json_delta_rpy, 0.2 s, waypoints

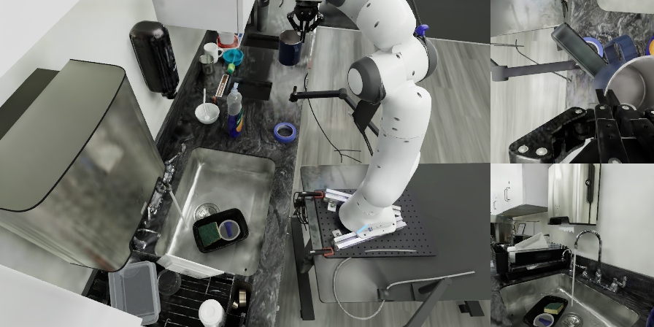R 236 -498 459, 1 23 -97, 99 -16 -3, 5. Camera 469 470 1081, -1 -56 -83, -100 2 0

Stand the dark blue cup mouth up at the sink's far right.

{"arm": {"position": {"x": 31.2, "y": 49.3, "z": 0.0}, "rotation": {"roll": 0.7, "pitch": -0.8, "yaw": 3.2}, "grip": 0.00}}
